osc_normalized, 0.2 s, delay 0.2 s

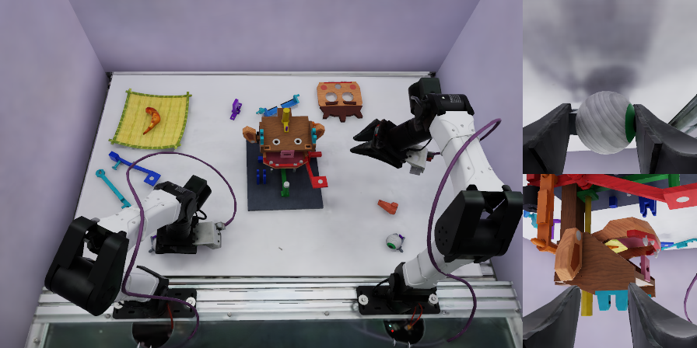R 337 -206 203, 17 47 -87, -95 33 -1, 32. L 147 299 26, -6 23 -97, -100 -4 5, 43. Camera -164 54 954, 49 -2 -87, -2 -100 1

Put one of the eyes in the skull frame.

[0.000, 0.000, 0.000, 0.000, 0.000, 0.000, 0.19, 0.193, -0.171, 0.170, -0.070, -0.076, 0.004, 1.00]
